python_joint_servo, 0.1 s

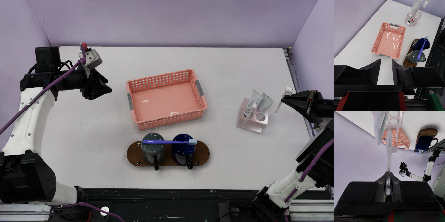R joints -45 98 88 -94 -53 59, 292 -372 255, 46 67 -58, -88 42 -20, 8. L joints 5 82 77 -42 57 42, 351 204 265, 43 -80 -41, -88 -48 0, 34. Camera -167 0 952, 52 1 -86, 0 -100 -1
right.servo_j([-0.779, 1.705, 1.533, -1.634, -0.928, 1.031])
right.gripper.move(0.008)
left.servo_j([0.080, 1.438, 1.345, -0.738, 0.990, 0.740])
left.gripper.move(0.034)

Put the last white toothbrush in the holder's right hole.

right.servo_j([-0.747, 1.717, 1.455, -1.567, -0.999, 1.129])
right.gripper.move(0.000)
